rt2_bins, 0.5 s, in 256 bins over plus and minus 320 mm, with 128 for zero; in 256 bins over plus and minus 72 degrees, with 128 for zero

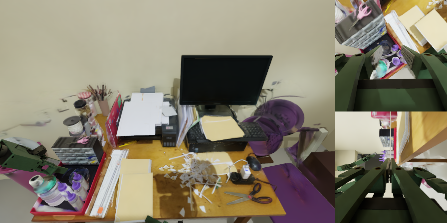R 335 74 53, 43 90 0, 0 0 -100, 1. L 473 437 226, 35 -21 -91, -58 -81 -4, 49. Base. Camera 110 0 802, 78 0 -63, 0 -100 0

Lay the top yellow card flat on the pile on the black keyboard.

0 128 128 128 128 128 128 255 116 180 116 129 136 159 101 128 128 128
